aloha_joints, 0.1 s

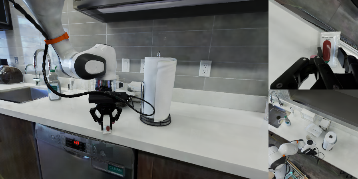R joints -33 -2 22 -153 2 152 -56, 410 -83 15, 0 0 -100, -68 73 0, 34. Camera 12 -460 312, 84 50 -22, 52 -85 3
[-0.582, -0.043, 0.388, -2.672, 0.038, 2.650, -0.985, 0.39]

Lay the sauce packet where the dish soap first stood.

[-0.562, -0.153, 0.380, -2.660, 0.112, 2.533, -1.040, 0.00]
